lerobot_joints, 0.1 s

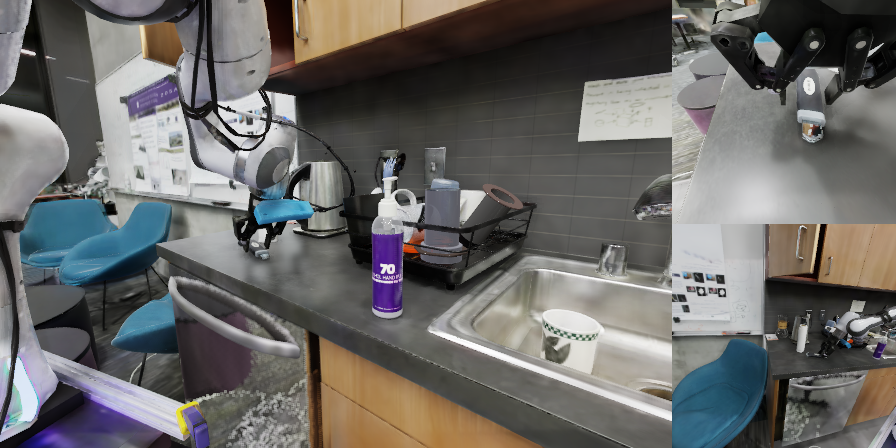R joints 83 -49 -104 -138 -41 148 -51, 507 -58 25, 20 39 -90, 86 -51 -3, 55. Camera -172 -570 240, 90 38 -19, 38 -92 -3
{"j1.pos": 83.5, "j2.pos": -49.0, "j3.pos": -104.5, "j4.pos": -138.4, "j5.pos": -41.2, "j6.pos": 147.7, "j7.pos": -50.7, "grip.pos": 63}

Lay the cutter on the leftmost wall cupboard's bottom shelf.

{"j1.pos": 84.8, "j2.pos": -48.7, "j3.pos": -106.4, "j4.pos": -138.6, "j5.pos": -43.0, "j6.pos": 150.9, "j7.pos": -50.3, "grip.pos": 63}
